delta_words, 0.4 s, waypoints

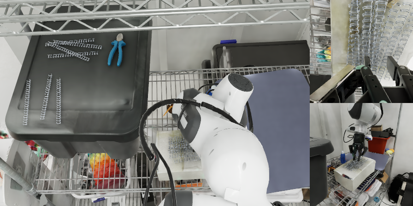R 79 1011 475, -29 96 -5, 17 0 -99, 32. Camera 1150, -5 84 54, 100 6 0

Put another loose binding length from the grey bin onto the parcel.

R left 7 up 147 away 2 cw 14 close 1
